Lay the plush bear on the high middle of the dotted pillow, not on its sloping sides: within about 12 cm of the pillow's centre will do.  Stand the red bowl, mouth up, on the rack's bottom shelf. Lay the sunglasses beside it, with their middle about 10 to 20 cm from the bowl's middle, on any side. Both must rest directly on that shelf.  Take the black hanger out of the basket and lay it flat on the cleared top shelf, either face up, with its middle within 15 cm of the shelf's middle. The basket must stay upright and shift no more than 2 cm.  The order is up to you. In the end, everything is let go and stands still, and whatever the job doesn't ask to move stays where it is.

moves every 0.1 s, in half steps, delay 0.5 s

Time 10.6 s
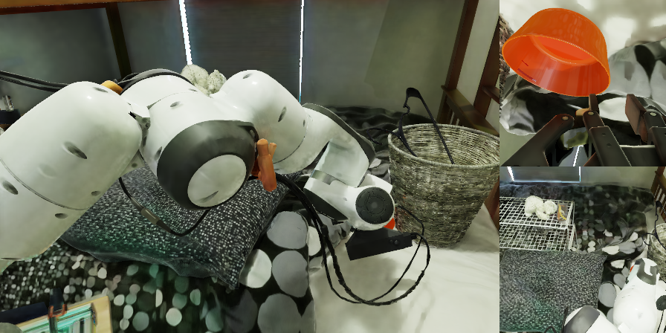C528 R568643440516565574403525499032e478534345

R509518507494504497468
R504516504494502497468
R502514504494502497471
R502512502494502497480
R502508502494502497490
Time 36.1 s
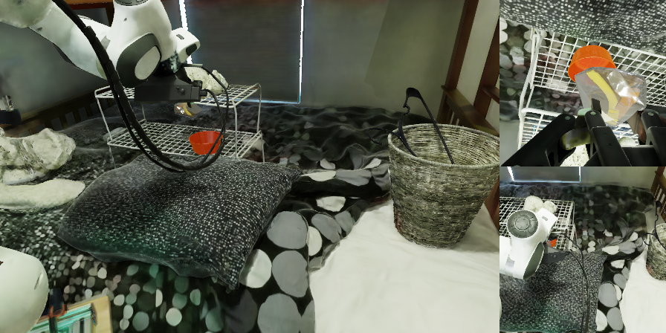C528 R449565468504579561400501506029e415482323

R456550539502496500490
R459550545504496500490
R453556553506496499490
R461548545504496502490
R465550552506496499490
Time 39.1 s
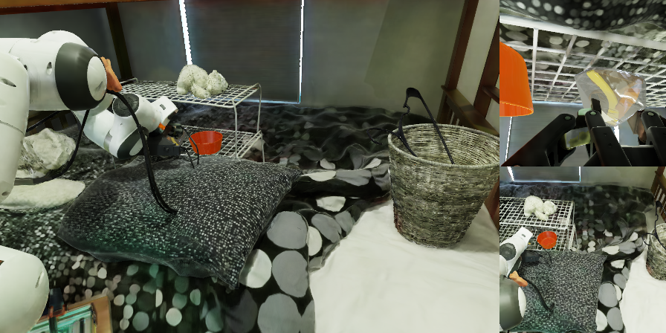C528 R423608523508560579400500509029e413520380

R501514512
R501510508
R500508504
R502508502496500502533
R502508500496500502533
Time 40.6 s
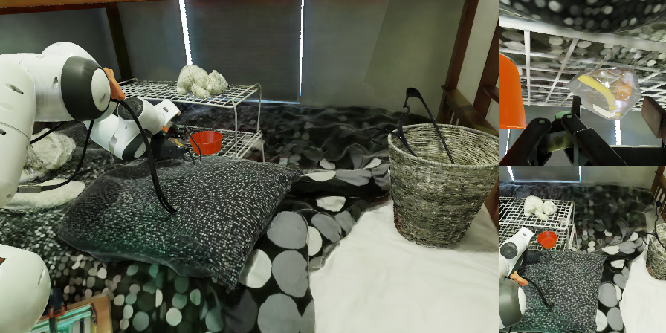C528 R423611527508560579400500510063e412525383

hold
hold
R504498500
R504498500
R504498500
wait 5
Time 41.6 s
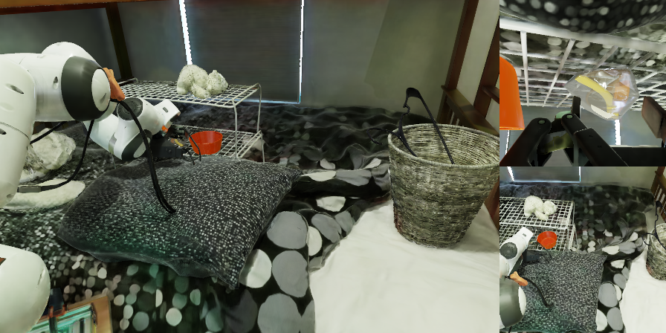C528 R423611527508560579400500510063e412525383

R497478468
R495456438
R491428400
R488406371
R490390354488494501460
R491416380486492500460
R497416376482490500460
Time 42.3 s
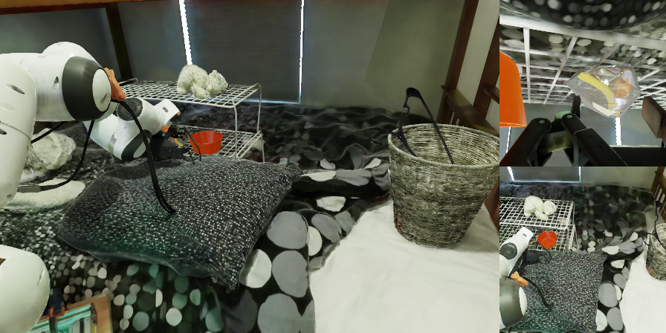C528 R423610526509559580401501510063e412522380

R503412375472482501460
R510398368464478502460
R522376373462474502469
R519402399472482501478
R518398406474480501487
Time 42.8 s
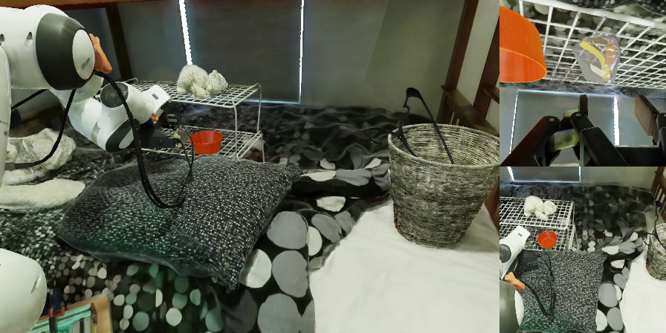C528 R422594512508559581400501509046e414507369

R524402441482482502500
R536390476490484501500
R551386527506488501500
R560392568519494504500
R558414588523498506500
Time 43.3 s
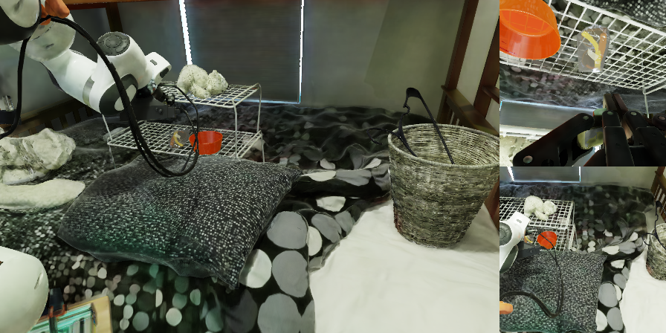C528 R425572495497571571400501495000e413490347

R549434599523498506500
R531464579515498504500
R518484556506500503500
R510496533
R506498519
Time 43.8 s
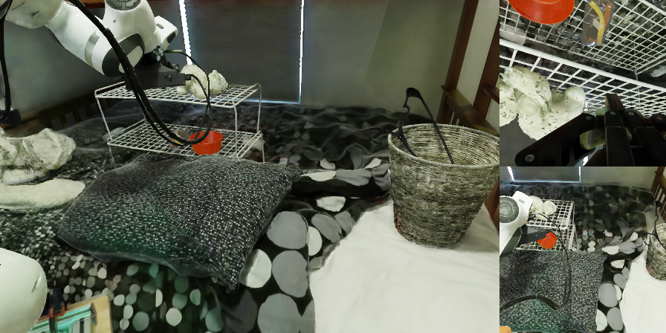C528 R432550497492566575401502488000e414487340

R505498513
R505498510
R505500508
R505502506
R504502502
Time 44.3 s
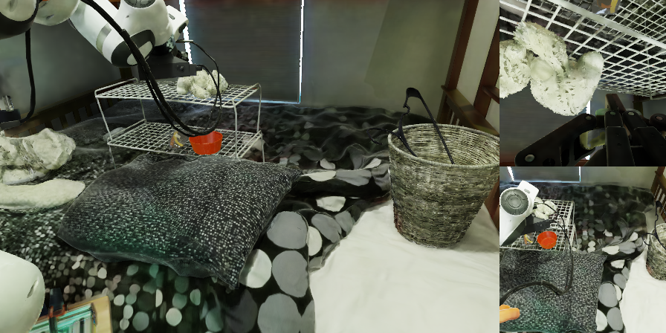C528 R435546506491561579401502488000e416489346

hold
hold
hold
hold
hold
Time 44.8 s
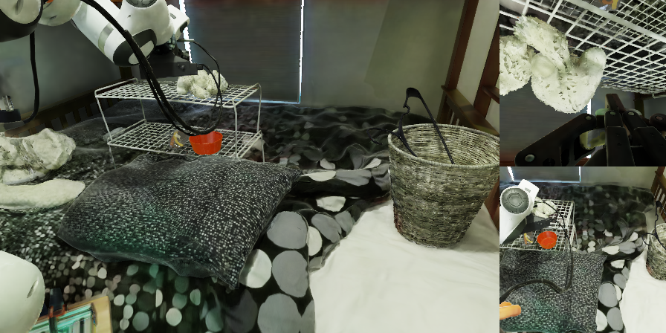C528 R436546508491561579401501488000e416490347

R496520517500498500500
R492540535502496500500
R488558554
R483566566504494500500
R492556573506494499500
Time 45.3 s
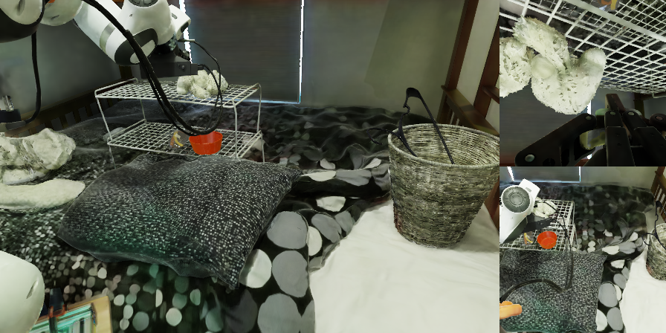C528 R436546508491561578401500488000e416491348

R502540574508496499500
R512518571510504499500
R513504567510510499500
R511496563508516499500
R508494557508520499500
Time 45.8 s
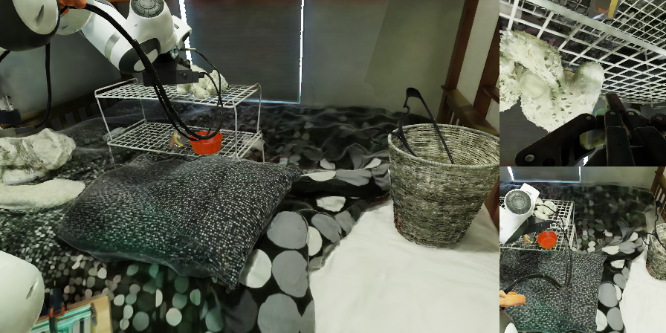C528 R434555514488563576401500485000e417494354

R504494556506522497500
R504496554506522497500
R506496554506522497500
R510494553508524497500
R512494553508524497500
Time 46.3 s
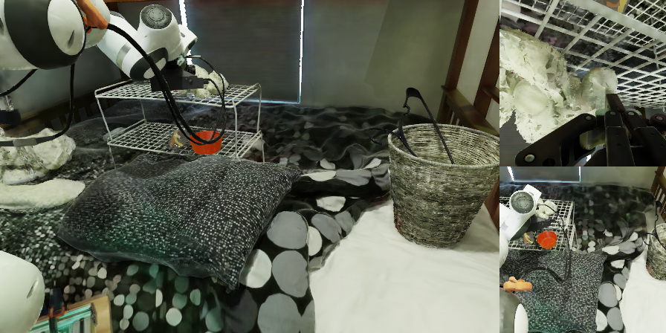C528 R436558523491562578401499490000e418501363

R512494553508522495500
R507494542508516495500
R501494530508510495500
R494476503506504497500
R490456479506502497500
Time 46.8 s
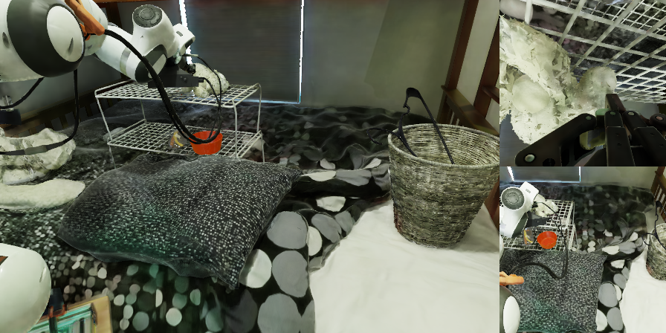C528 R438559530501563578400499503000e413506369

R482428446
R473408416
R487416397500496504540
R504432387499492510540
R514460402497492510540
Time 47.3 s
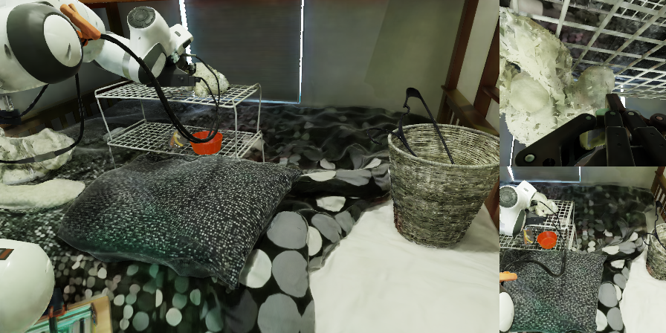C528 R439558534507562578400500509000e410508371

R532484410494486515540
R541496417492480517540
R550500424492476519540
R561498435494476521540
R565498447496474523540
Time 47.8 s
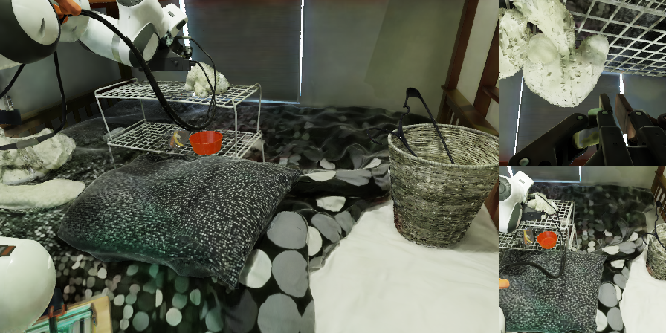C528 R440543523506561579400498509021e411499362

R564498459498474522533
R566498479498476522524
R562496497500478520515
R556498514502480518507
R545502525504482516500
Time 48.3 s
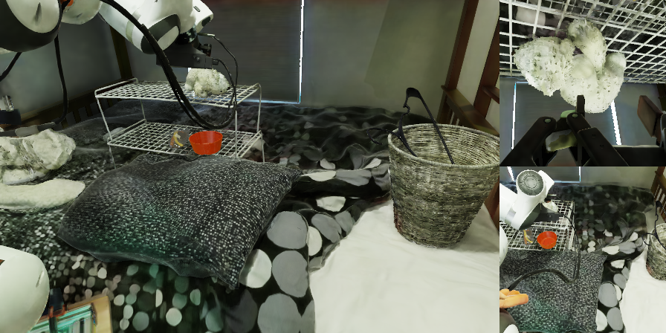C528 R454544511490566574401487499064e419495355

R525500529505486511500
R519498530507488509500
R513494529507490509500
R513492527509490509500
R513492525509490507500
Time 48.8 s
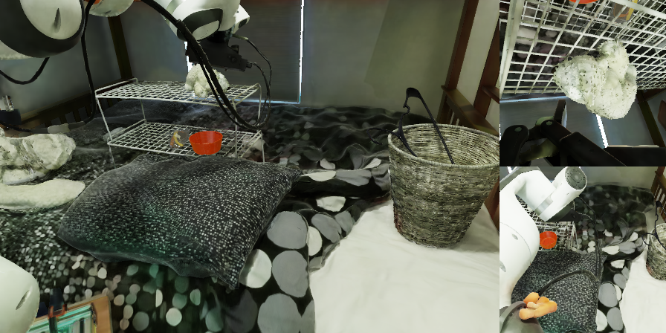C528 R468545505474568568404474489088e427497355

R513492523509492507500
R511492523509492507500
R508492521509492507500
R508490521509492507500
R504490522509492507500
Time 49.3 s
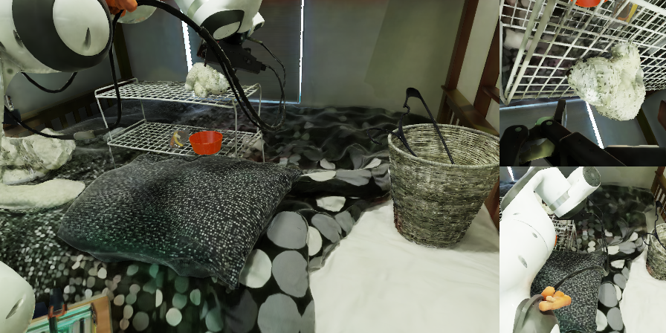C528 R473546506468568566406470486088e433502360

R498488520509494505500
R492488521509494505500
R488488519511496505500
R488488517511496505500
R490488515509496505500
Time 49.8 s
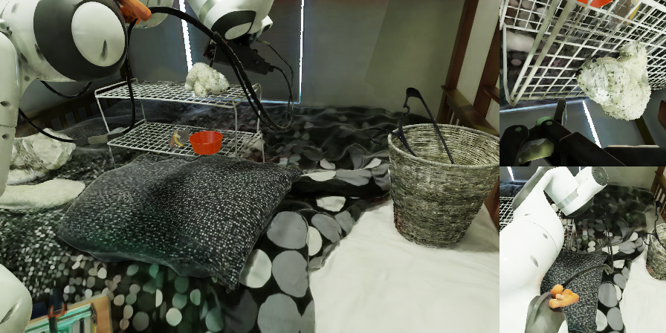C528 R477547506465568565407468484088e436505362

R493490513508498503500
R497494508
R499498506
hold
hold
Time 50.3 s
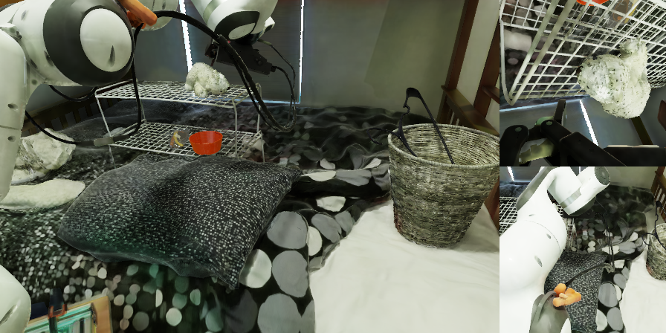C528 R477546508463566566408466482088e437506363

hold
hold
R492516517500504498500
R481532532500506498500
R471546545500508498500
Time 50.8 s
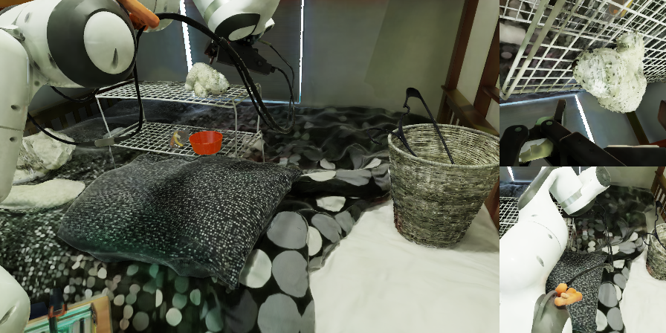C528 R476545509462564567408466480088e437507363

R463556552500510498500
R465554552500510498500
R469548548498510498500
R476540541498508500500
R480532538498506500500
R484530540
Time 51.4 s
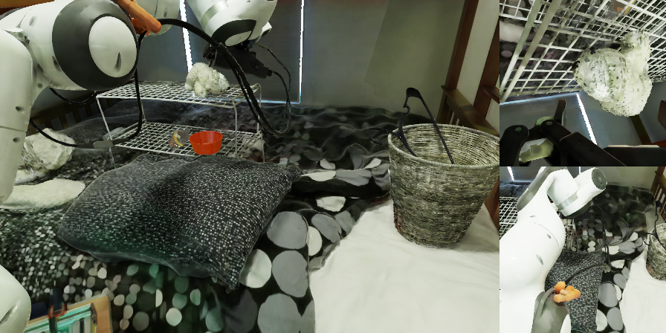C528 R473550514464564568407467482088e437509366

R484530542
R484530542
R484532542
R487522532
R492512523
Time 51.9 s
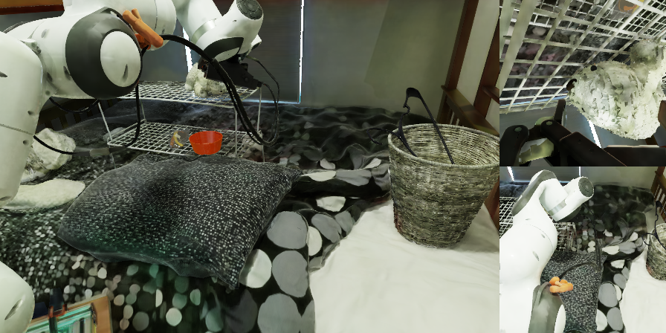C528 R468559521466564569407468484088e435514371

R495502513498504498460
R497500508498504498460
R496502504496504498460
R498506502496504498460
R498506502496502498460
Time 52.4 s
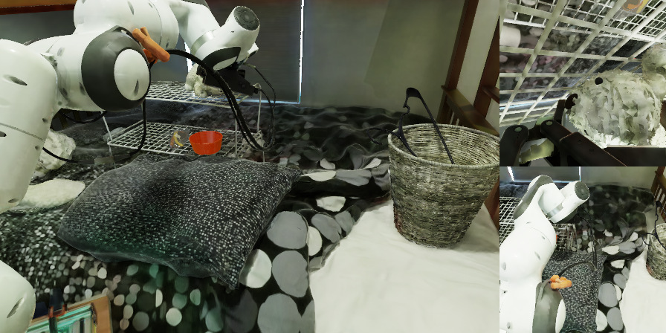C528 R466564527465563570407467484088e435519374

R498506502496502496460
R500506500496502496460
R500506498
R502506498
R504508498
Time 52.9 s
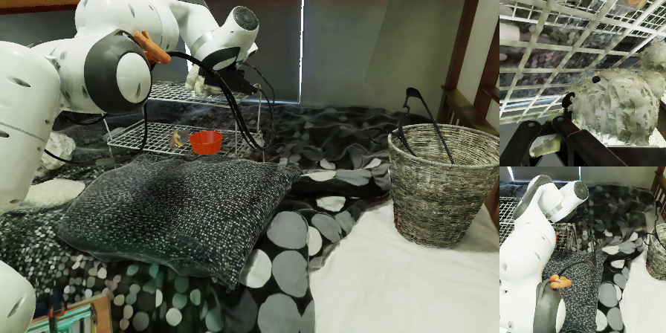C528 R466563528466563570407467485075e435520375

R504506498
R505488493
R507470489
R512450479
R513432468
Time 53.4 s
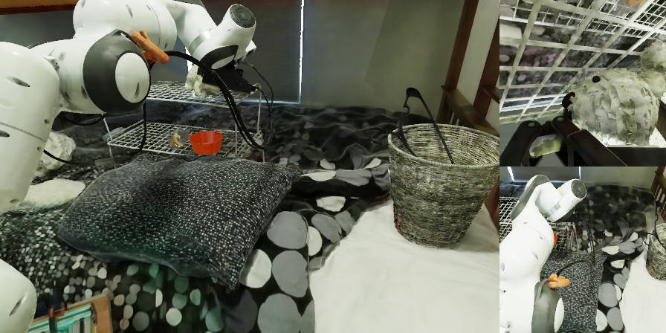C528 R465563528467564570407467486075e434520375

R516420448
R519414430501496506490
R511432434501494506490
R500454444499494506490
R488472459499494506490
R481482470500492504490
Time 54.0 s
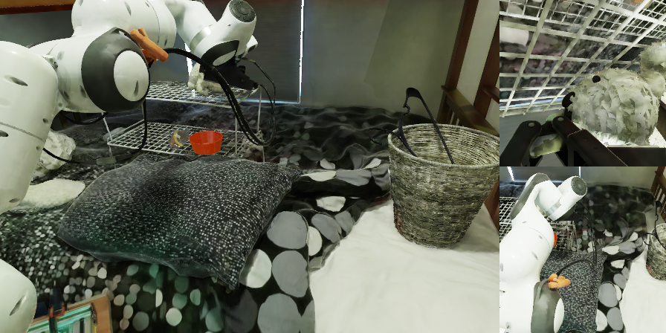C528 R468560527470565570405470488074e435519375

R479486474500492504490
R481482476500492504490
R482480480502494504490
R486484483502496504490
R493490491
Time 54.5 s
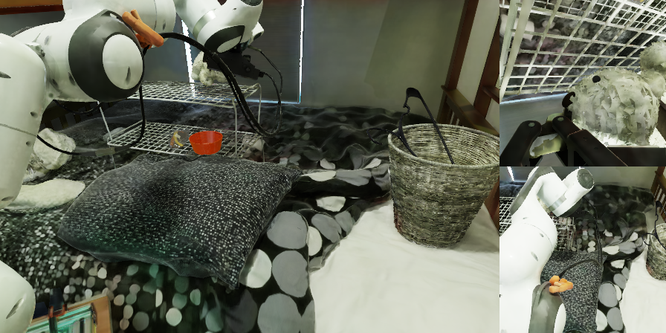C528 R472552522470565570406469489074e435514370

R498498496
hold
R503504506
R503502506
R503500508
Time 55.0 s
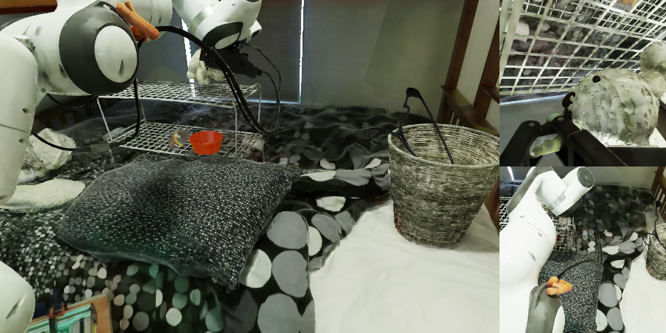C528 R470550519468565569406469486074e434511368

R503498508
R503500506
R492500479
R479500452502502500490
R476500442
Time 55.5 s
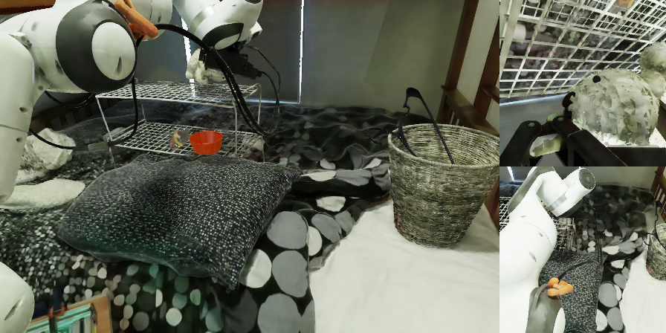C528 R469550518467564569407467486074e434509367

R469496421500506500490
R464496407500508498490
R458498394500508498490
R466500411500506498490
R464502405500506498490
R465504403500508496490
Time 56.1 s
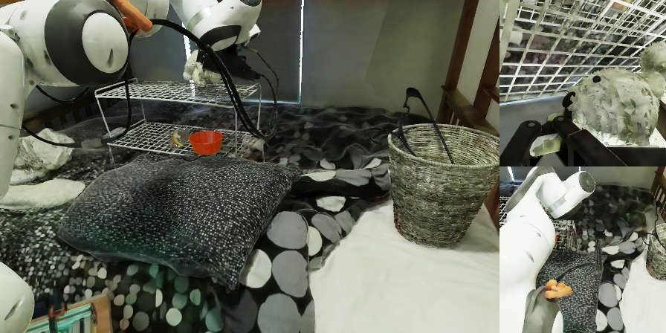C528 R467550515466563569407467485074e433506364

R463504397500508496490
R469502415500508496490
R468500411502508498490
R468502409502508498490
R467504399502508498490
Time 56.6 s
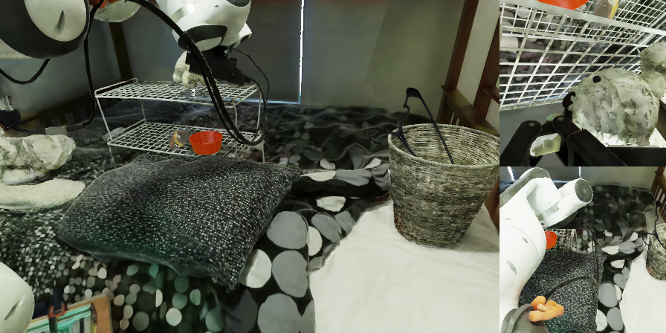C528 R461549500467563570407466486074e427494350

R475502418502508496490
R477506414502508496490
R478514412502510496490
R477522402502510498490
R483516421502508498490
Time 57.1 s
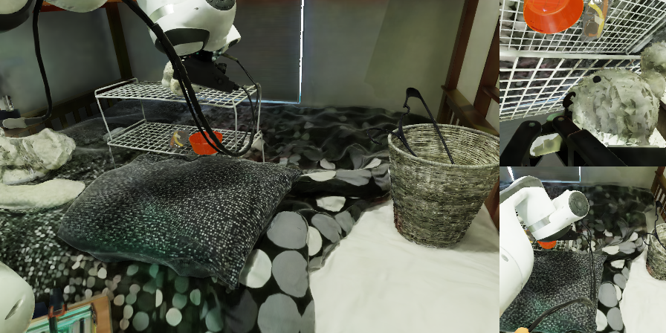C528 R455550486468563571407466488074e422487338

R489524421502508498490
R494532422502508498490
R497544416502510498490
R501536434502508496490
R509542437502508496490
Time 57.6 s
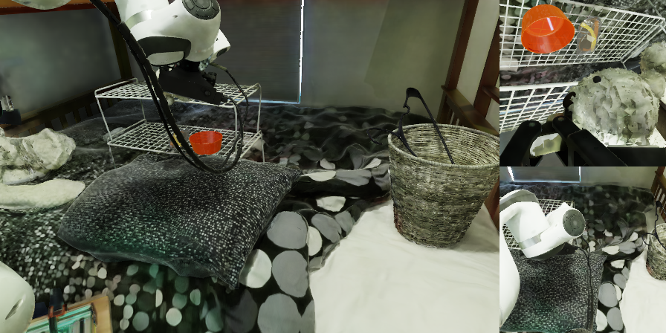C528 R450554472470563572407466491074e417483326

R515548438502508498490
R521558435504508498490
R521546449502508498490
R523548451502508498490
R525552453502508498490
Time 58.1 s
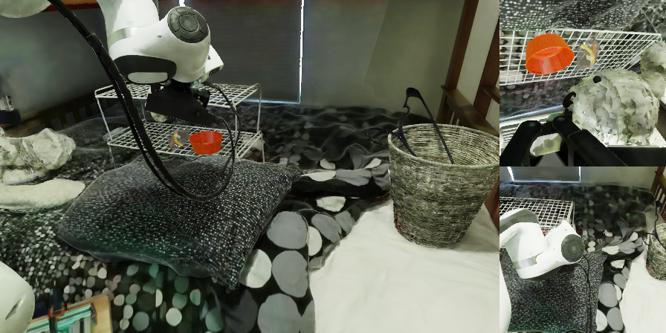C528 R448562460471563572406466493074e414481318

R527562449504508498490
R526548459502508496490
R528552459502506496490
R526554463502506496490
R527554467502506498490
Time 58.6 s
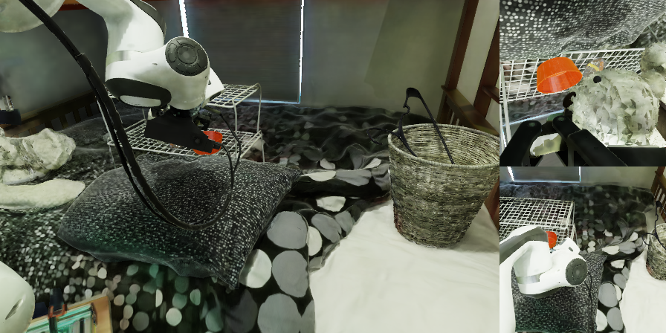C528 R449573451473562573406465495074e414481315

R527558473500506498490
R526552481
R523536489
R520532496
R518528498
